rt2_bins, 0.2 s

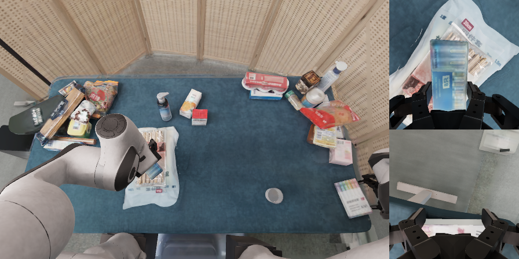R 287 -684 11, 0 1 -100, -95 -32 -1, 84. L 330 192 125, 0 0 -100, -74 67 0, 52. Camera 162 -15 888, 37 4 -93, 8 -100 -1

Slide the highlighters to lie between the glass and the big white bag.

0 117 147 128 128 128 100 2 128 128 128 128 128 128 220
